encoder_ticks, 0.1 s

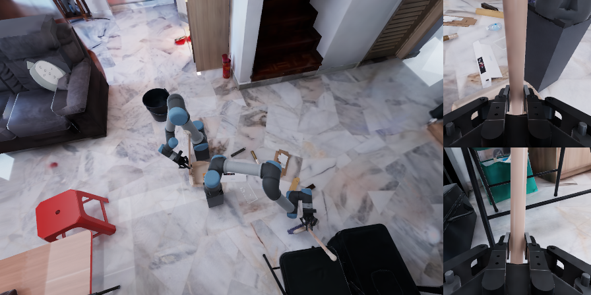R joints -213 -17 68 -177 -153 63, 626 -752 248, -26 -89 -37, -92 34 -20, 18. L joints -3 -75 147 -114 -62 -163, -147 8 286, 64 -51 -58, -58 -81 7, 17. Camera -92 -812 1918, 14 49 -86, 96 -28 0
-374,1860,2823,29,308,2767,18,2009,1199,3721,756,1343,196,17

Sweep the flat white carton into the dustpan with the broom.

-374,1860,2820,31,310,2769,0,2009,1199,3721,756,1343,196,0
